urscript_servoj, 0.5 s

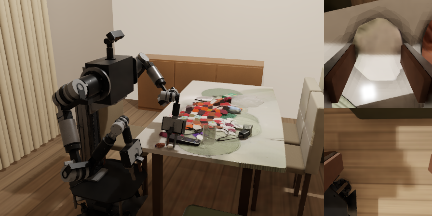R joints 122 -66 -86 -114 32 132 10, 394 -468 18, 21 2 -98, 0 -100 -2, 74. L joints -140 -116 161 -63 -46 85 22, 458 -113 23, -4 -29 -96, -99 16 0, 39. Camera 954 -1610 839, -33 88 -34, 94 35 0
servoj([2.1263, -1.1449, -1.5004, -1.9863, 0.5511, 2.3112, 0.1780]) # right
rq_move(0) # right
servoj([-2.4414, -2.0312, 2.8052, -1.0909, -0.8037, 1.4912, 0.3924]) # left
rq_move(121) # left

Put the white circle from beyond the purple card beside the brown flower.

servoj([-2.4346, -2.0322, 2.8051, -1.0886, -0.7993, 1.4907, 0.3952]) # left
rq_move(70) # left
